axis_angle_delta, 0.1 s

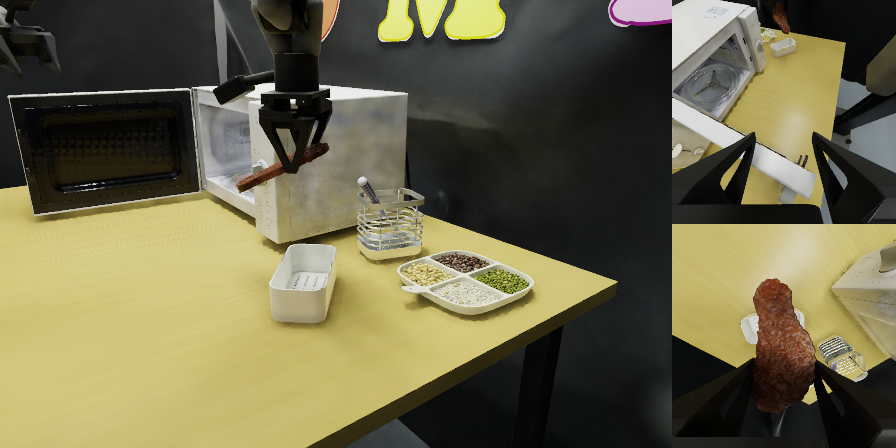R 505 -118 193, 1 0 -100, 74 68 1, 66. L 256 424 295, 31 -73 -62, -92 -38 -1, 69. Camera 176 -694 332, 53 78 -33, 83 -56 0

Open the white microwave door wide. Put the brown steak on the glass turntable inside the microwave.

right position: -0.9 1.4 0.0; rotation: 0.60 0.78 -0.19 2.9; gripper: 2.6
left position: 0.5 -1.6 0.1; rotation: -0.52 -0.49 0.70 2.2; gripper: 7.0
